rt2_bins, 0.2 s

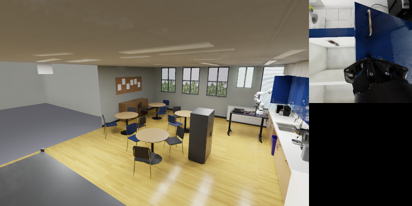R 448 33 800, 89 1 -45, -1 100 1, 0. Camera -350 -6208 1535, -54 82 -21, 83 55 0

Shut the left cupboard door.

0 147 123 128 128 128 128 254
